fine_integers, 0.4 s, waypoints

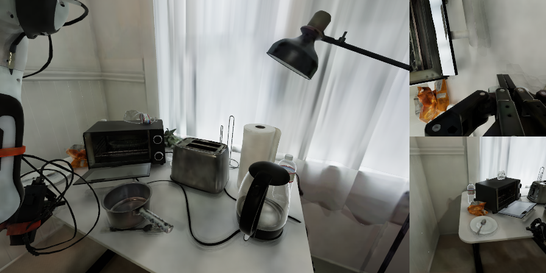R 319 317 27, 84 18 -51, -49 -14 -86, 0. Camera 47 -302 460, 89 31 -34, 34 -94 4
31898,31668,2691,-17514,13627,-8135,0

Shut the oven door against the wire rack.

33302,31202,3145,-17294,13517,-7756,0
